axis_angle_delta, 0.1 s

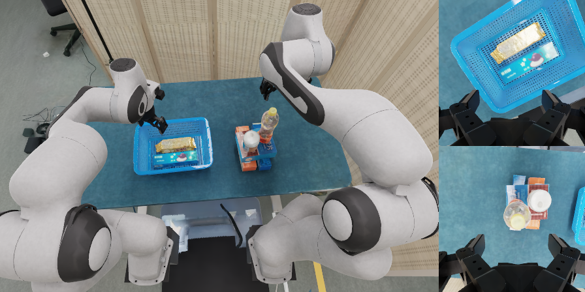R 449 -256 400, 0 -1 -100, -16 99 -1, 85. L 392 222 286, 0 0 -100, -40 -92 0, 85. Camera -120 -35 1100, 47 -1 -89, -1 -100 0

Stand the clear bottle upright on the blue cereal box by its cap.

done
